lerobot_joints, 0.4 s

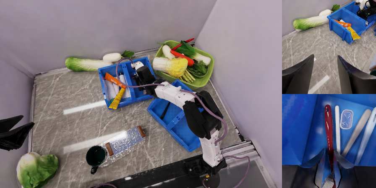R joints 22 130 91 -6 4 4, 525 -94 23, 68 21 -70, 30 -95 0, 20. L joints 36 76 71 -32 73 35, 334 366 308, 76 -63 -17, -64 -77 0, 50. Camera 140 -4 758, 39 -10 -91, -25 -97 0
{"right_j1.pos": 22.5, "right_j2.pos": 130.1, "right_j3.pos": 91.0, "right_j4.pos": -6.5, "right_j5.pos": 4.4, "right_j6.pos": 3.9, "right_grip.pos": 23, "left_j1.pos": 36.1, "left_j2.pos": 76.0, "left_j3.pos": 70.6, "left_j4.pos": -31.5, "left_j5.pos": 72.7, "left_j6.pos": 34.9, "left_grip.pos": 58}

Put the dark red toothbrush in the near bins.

{"right_j1.pos": 22.5, "right_j2.pos": 130.3, "right_j3.pos": 91.2, "right_j4.pos": -6.4, "right_j5.pos": 4.7, "right_j6.pos": 3.9, "right_grip.pos": 0, "left_j1.pos": 36.1, "left_j2.pos": 76.0, "left_j3.pos": 70.6, "left_j4.pos": -31.5, "left_j5.pos": 72.7, "left_j6.pos": 34.9, "left_grip.pos": 58}
